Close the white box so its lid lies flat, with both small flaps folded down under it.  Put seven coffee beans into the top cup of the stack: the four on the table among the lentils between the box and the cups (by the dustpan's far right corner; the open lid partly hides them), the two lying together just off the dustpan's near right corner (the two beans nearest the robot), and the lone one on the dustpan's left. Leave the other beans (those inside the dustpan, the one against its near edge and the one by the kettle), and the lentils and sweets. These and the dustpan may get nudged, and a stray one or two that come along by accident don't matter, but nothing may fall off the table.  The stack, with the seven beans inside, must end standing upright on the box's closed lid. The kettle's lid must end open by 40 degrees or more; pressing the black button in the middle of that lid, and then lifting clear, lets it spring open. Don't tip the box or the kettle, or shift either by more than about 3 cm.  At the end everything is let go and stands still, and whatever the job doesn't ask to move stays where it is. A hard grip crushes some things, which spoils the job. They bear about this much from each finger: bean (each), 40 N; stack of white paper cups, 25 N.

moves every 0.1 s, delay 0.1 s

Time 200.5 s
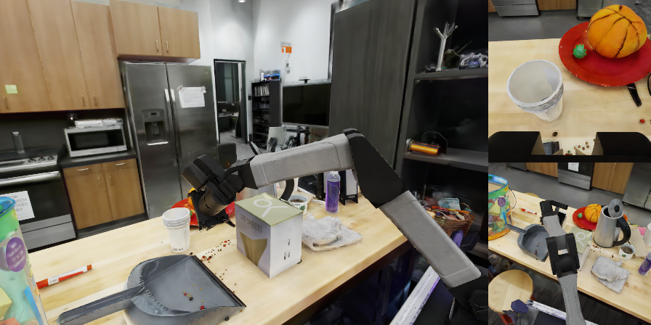C516 R470591398460562567588505548015

R509523494495515497500
R506513495496514499500
R504504497497512501500
R502501498498511501500
R502503498498510501500
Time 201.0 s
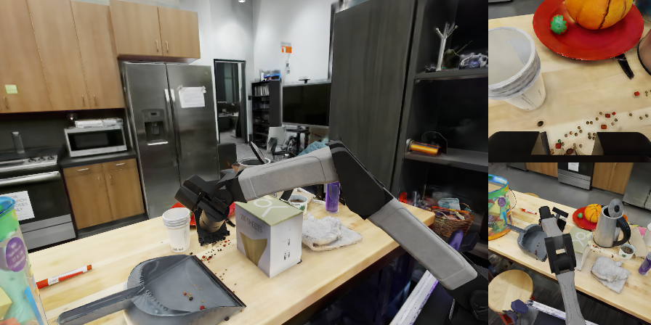C516 R473600397473568568594502535015

R502505498498509500500
R503506497498509499500
R503505497499508499500
R503503497499508500500
R503500496500506500500
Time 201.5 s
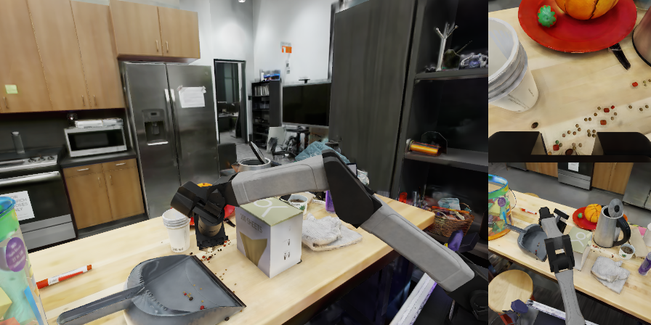C516 R473605397480570568596501527015

R501496497500505501500
R499494497501503501500
R498493498501503502500
R498493498501502502500
R498494498
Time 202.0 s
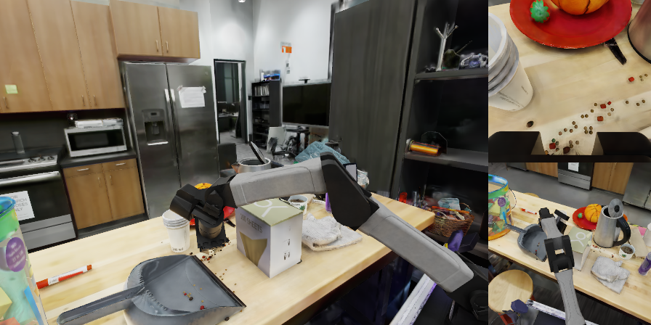C516 R474605396482571568597501525015

R499494498
R499495499
R500497500
R500497501
R500497501
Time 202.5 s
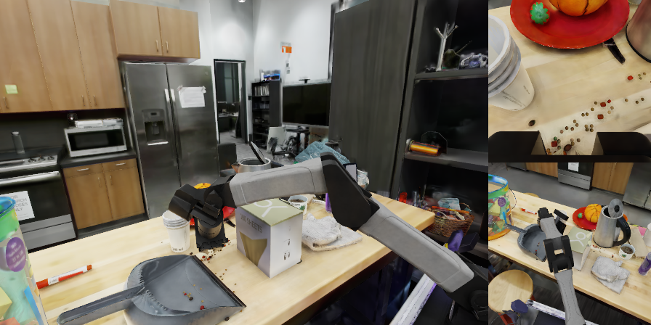C516 R474604396482570569597501524015

R499497501
R500497501
R499498501
R500499500
hold
R500502504500501500506
R500505507500502500506
